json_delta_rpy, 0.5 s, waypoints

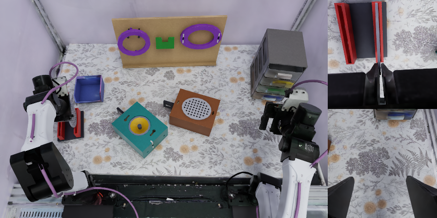R 228 -360 202, 82 -11 -56, -13 -99 -1, 79. L 272 403 128, 44 8 -89, 17 -98 0, 3. Camera -173 12 972, 50 2 -87, 1 -100 -2

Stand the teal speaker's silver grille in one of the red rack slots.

{"right": {"position": {"x": 0.1, "y": 0.0, "z": 0.2}}, "left": {"position": {"x": -2.1, "y": -0.2, "z": -6.7}, "rotation": {"roll": -0.3, "pitch": 1.1, "yaw": 0.0}, "grip": 0.00}}
